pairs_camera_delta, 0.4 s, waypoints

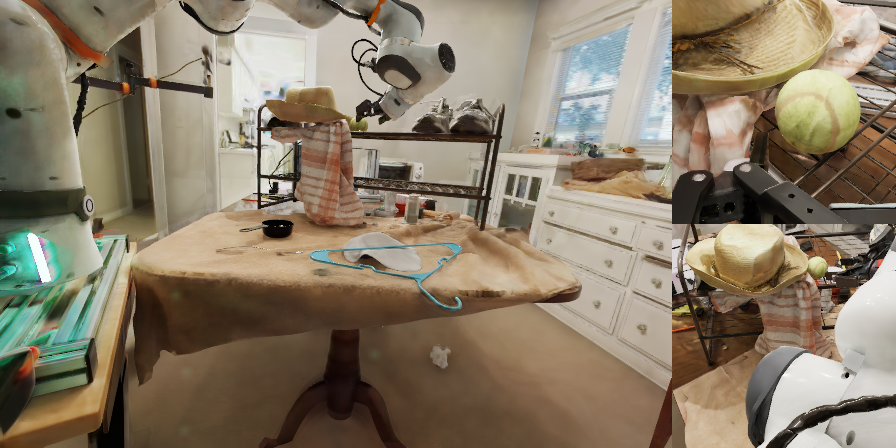R 106 -340 1006, -44 11 89, 90 -5 44, 79. Camera 256, 6 -97 -24

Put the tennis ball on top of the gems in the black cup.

position x=-26 y=+3 z=+49 rotation rx=+0.1 ry=+0.0 rz=+0.0 grip=-1
